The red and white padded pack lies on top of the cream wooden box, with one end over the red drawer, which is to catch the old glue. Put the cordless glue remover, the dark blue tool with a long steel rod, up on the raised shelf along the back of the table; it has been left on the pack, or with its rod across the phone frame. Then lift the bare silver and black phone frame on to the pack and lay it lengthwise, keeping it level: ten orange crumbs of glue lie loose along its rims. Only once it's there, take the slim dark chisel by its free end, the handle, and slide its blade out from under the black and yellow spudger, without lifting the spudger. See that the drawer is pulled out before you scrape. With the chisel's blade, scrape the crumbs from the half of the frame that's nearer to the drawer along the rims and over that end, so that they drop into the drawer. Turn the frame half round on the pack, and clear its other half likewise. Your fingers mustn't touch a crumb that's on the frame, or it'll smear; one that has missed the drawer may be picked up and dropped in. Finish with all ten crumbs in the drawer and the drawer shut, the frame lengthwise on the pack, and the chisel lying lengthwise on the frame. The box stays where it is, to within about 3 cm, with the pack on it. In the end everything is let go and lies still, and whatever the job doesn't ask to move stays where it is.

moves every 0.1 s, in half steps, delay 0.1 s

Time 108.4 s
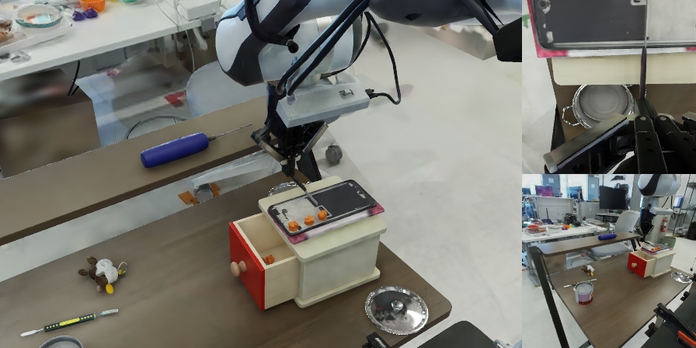C538 R512653445500600498410499456002e541531345

R526488486
R524488472
R520488460
R521488452
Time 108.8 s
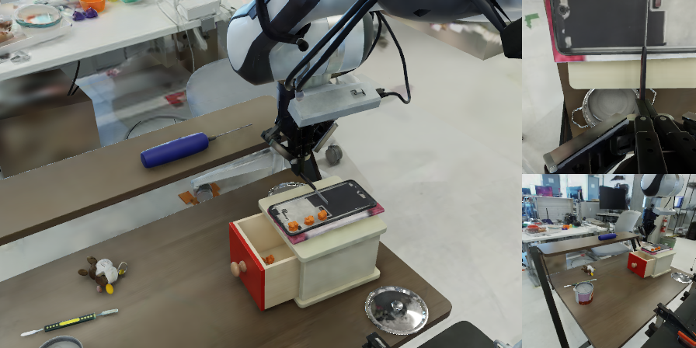C538 R516654445500600499410499456002e542530344

R517490455
R515492457
R508492464
R503492469
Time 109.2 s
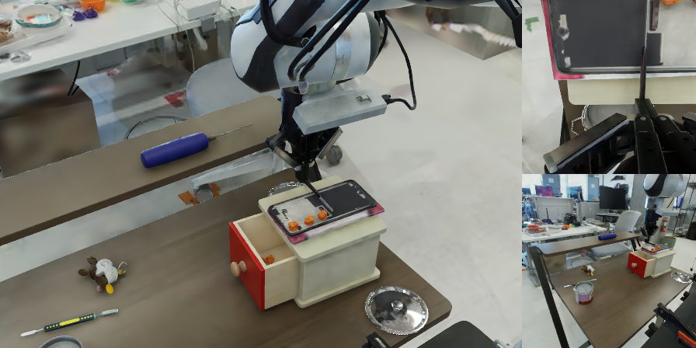C538 R517654441500600499410499455002e543527343

R494490473
R483488472
R471488468
R462488466
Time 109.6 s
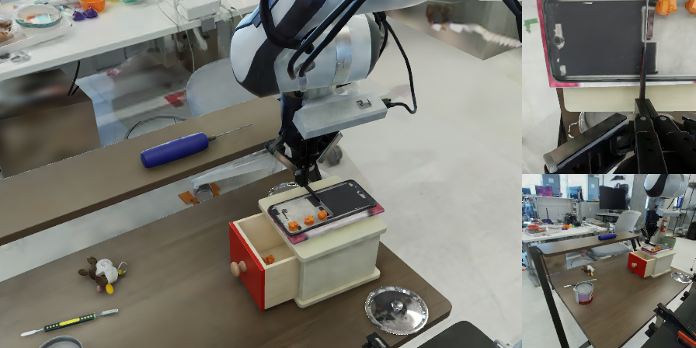C538 R516654439500600498411499455002e542526342

R460488464
R460488464504504501498
R462488464504506501498
R462488466504506501498
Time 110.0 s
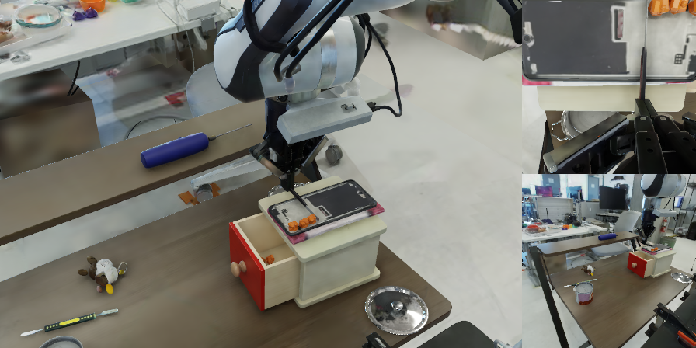C538 R511654436500600498412499453002e540525341

R462488466506506501498
R464488467506506501498
R475488472506506501498
R481488473506506501498
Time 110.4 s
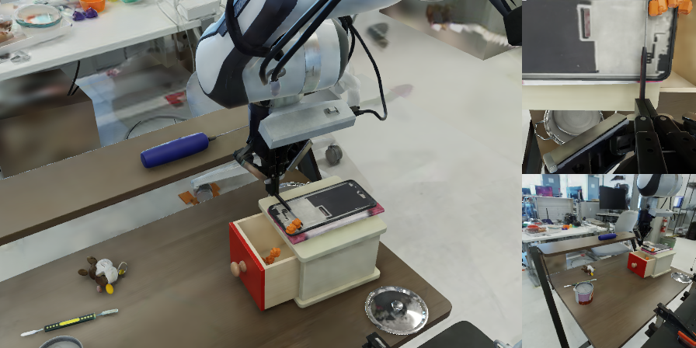C538 R504654433500600498412499453002e538525340

R486488476506506501498
R486490476504506501498
R491490479504506501498
R488490478504506501498
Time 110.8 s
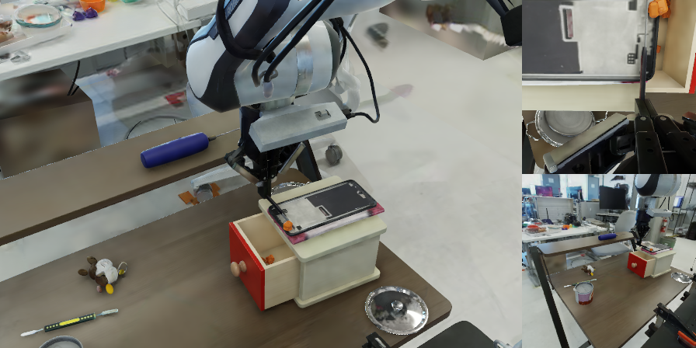C538 R501654431500600498412499453002e537524339

R488490478506506501498
R486490476506506501498
R489490480506506501498
R495490481504506499498
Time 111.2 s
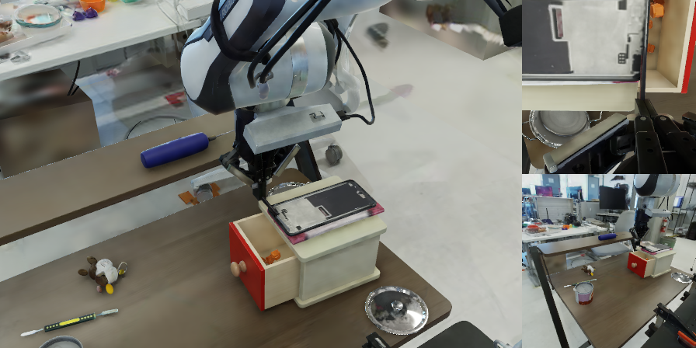C538 R499654430500600498412499453002e536524339

R499490484504506499498
R504490485504506499498
R504490485504506499498
R504490485504506499498
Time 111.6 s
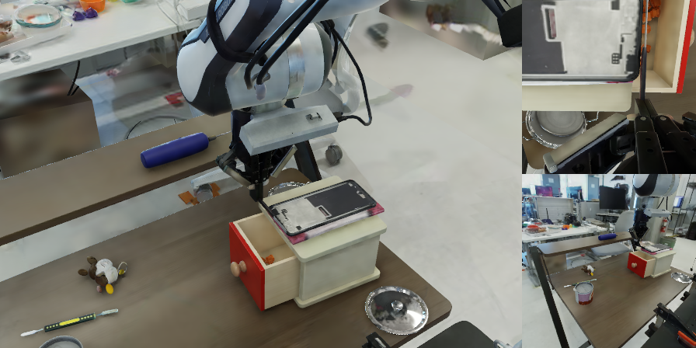C538 R498654430500600498411499454002e536524338

R504490487504504499498
R506494487
R505496491
R503500495
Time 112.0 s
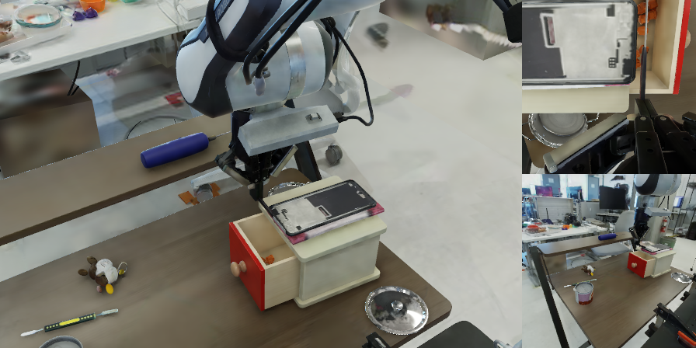C538 R498653428500600500411500455002e536522337

hold
hold
R499502504
R497502505
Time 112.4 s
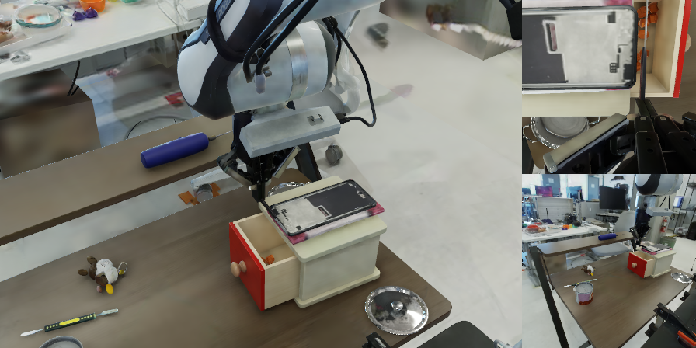C538 R499653428500600500410500456002e536521336

R496502503
R496502503
R496502503
R497502505
R499502504
R499502504
R499502504
R499502504
R499502504
R499502504
R499502504
R498504502
R498504502
R500504502
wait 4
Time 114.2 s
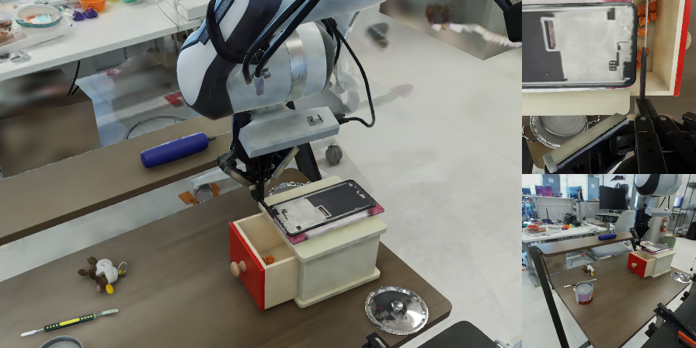C538 R499653428500600500410500456002e535522336

hold
R506490499500506500498
R510480498500514500498
R522480499500528500498
R532482495500542500498
R537484492500552500498
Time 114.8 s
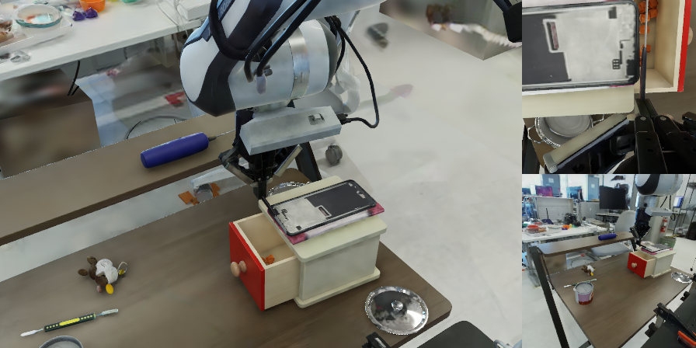C538 R500653429499600501407499462002e536522337

R541484487500556498498
R540486484500556498498
R539486480498556498498
R539486476498558498498
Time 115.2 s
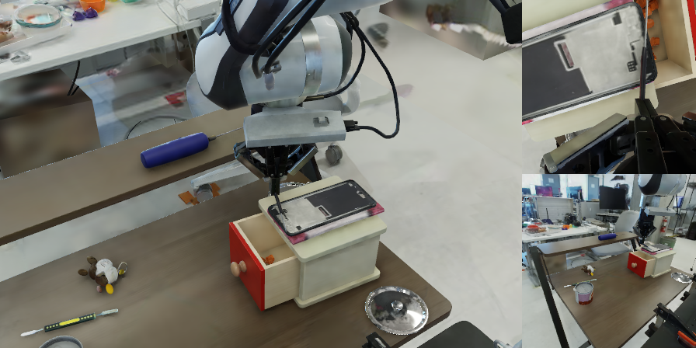C538 R506652431499600501401499487002e536521337

R541486475498558498498
R540486473498558498498
R540484473498558498498
R540484473500558498498
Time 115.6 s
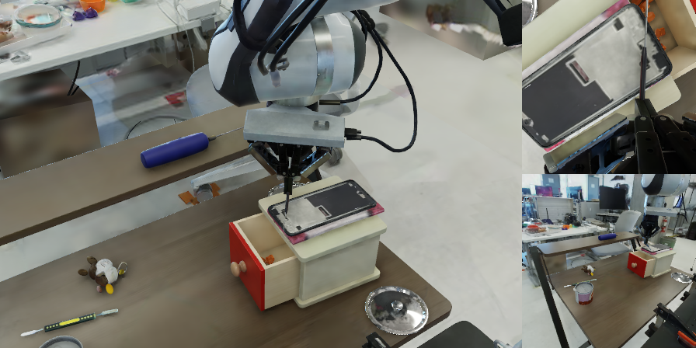C538 R512653432499600500401499515002e536521336

R540484473500558498498
R540486471500558498498
R540486471500558500498
R540488473500558500498
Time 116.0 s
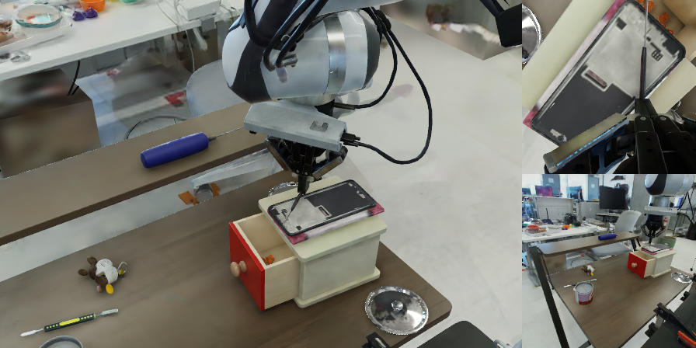C538 R517652432499600500409499542002e536520335

R539488476500560500498
R539488476500560500498
R539488476500558498498
R539488476500558498498
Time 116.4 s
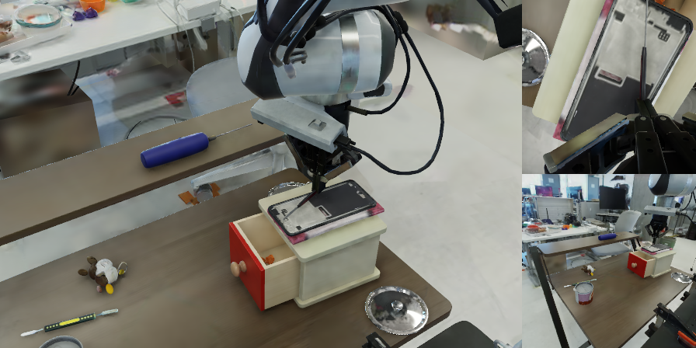C538 R523652432499600500422499563002e536520335

R536488474500556500498
R524488474498544500498
R520492473498538500498
R518494473498534500498
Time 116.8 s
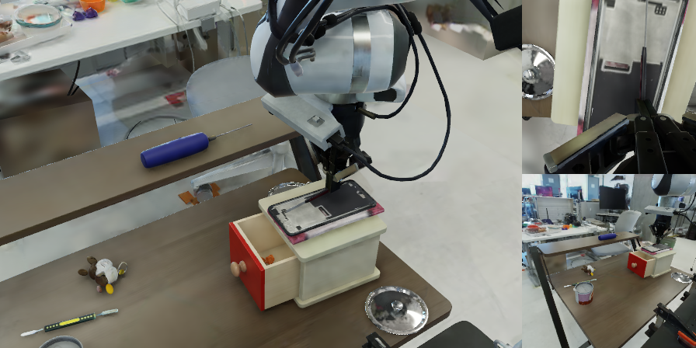C538 R529652432500600500442499582002e536519335

R516496473498532500498
R512502472498522498498
R508508474500514498498
R502506475500510498498
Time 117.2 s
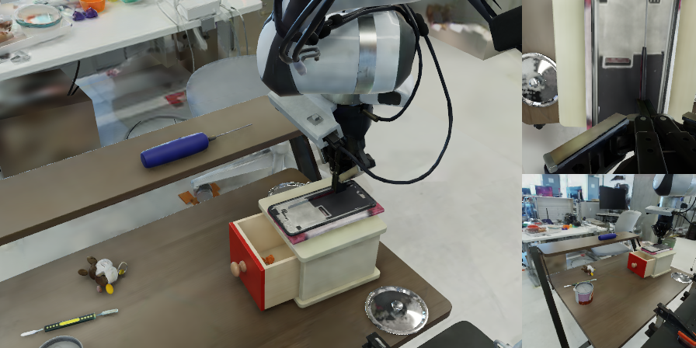C538 R531652432499600500452500588002e536519335

R500508478500508500498
R501510480500508500498
R503508481500506500498
R503508483
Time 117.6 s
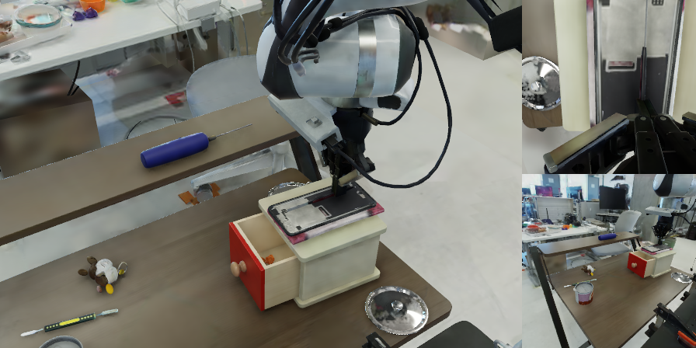C538 R531653431499600500453500588002e536519335

R502506486
R502504486
R502504486
R502504486
R502502486
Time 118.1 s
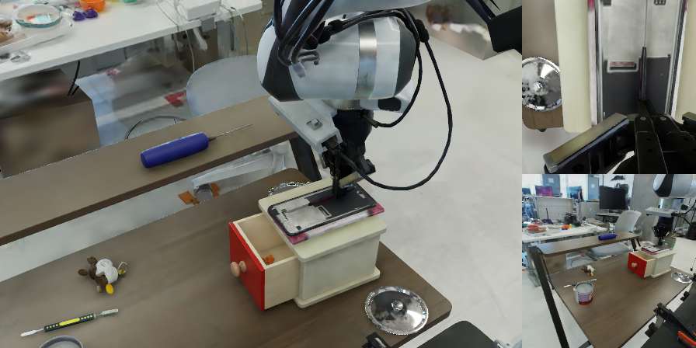C538 R531654431499600500454500589002e536519335

R500500488
R499496492
R499496492
R499496492
